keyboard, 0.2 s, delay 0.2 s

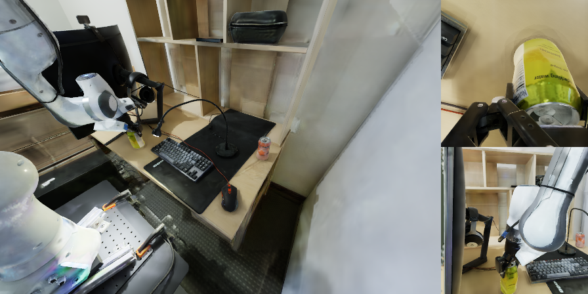R -485 470 661, 2 96 28, -100 0 8, 63. Camera 554, 0 65 76, 100 0 0

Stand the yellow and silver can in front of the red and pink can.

> a1 r27 s5 x1
